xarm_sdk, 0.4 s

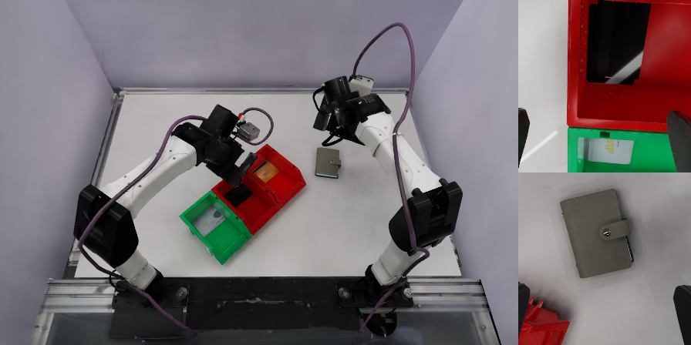R 396 -220 222, 60 -27 -75, -41 -91 0, 86. L 304 100 155, 34 -29 -90, -66 -75 -1, 86. Camera -166 12 948, 51 0 -86, 0 -100 0
right.set_servo_cartesian([396.0, -220.2, 221.8, 180.0, -41.2, -24.1])
right.set_gripper_position(850)
left.set_servo_cartesian([303.7, 99.6, 154.5, -179.3, -26.3, -41.6])
left.set_gripper_position(850)

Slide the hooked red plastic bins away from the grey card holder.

right.set_servo_cartesian([396.2, -221.1, 222.1, 179.7, -41.4, -24.1])
left.set_servo_cartesian([308.4, 90.7, 160.9, -180.2, -26.7, -43.9])
